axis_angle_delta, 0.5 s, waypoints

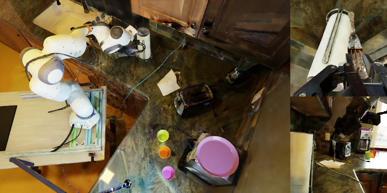R 352 408 277, 22 51 -83, -98 12 -18, 26. Camera 388 -532 1287, 2 46 -89, 100 -6 -1

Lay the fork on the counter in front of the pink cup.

position: 12.8 -17.4 -3.9; rotation: -0.89 -0.42 -0.16 22.9; gripper: 0.0
